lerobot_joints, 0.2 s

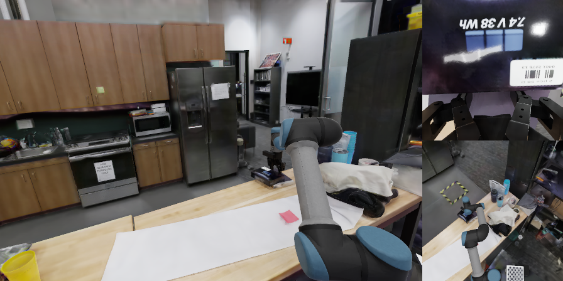R joints -167 -39 62 -113 -90 -127, 743 303 44, 0 0 -100, 64 77 0, 55. Camera -549 255 677, 89 34 -30, 34 -94 -6
{"j1.pos": -167.4, "j2.pos": -38.8, "j3.pos": 62.0, "j4.pos": -113.1, "j5.pos": -89.9, "j6.pos": -127.4, "grip.pos": 64}

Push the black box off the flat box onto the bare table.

{"j1.pos": -166.5, "j2.pos": -39.5, "j3.pos": 63.5, "j4.pos": -113.9, "j5.pos": -89.9, "j6.pos": -128.1, "grip.pos": 65}
